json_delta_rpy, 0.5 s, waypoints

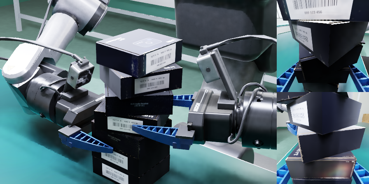R 373 36 71, 0 100 -7, 100 0 0, 100. L 364 80 126, 36 -93 -7, -93 -36 0, 101. Camera 885 463 465, -72 -56 -42, -62 79 1

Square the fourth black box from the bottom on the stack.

{"right": {"position": {"x": 0.0, "y": 1.3, "z": 0.0}, "rotation": {"roll": 0.1, "pitch": 0.2, "yaw": -0.3}, "grip": 0.82}, "left": {"position": {"x": -0.6, "y": -0.5, "z": 0.3}, "rotation": {"roll": 0.1, "pitch": -0.1, "yaw": 0.2}, "grip": 0.83}}
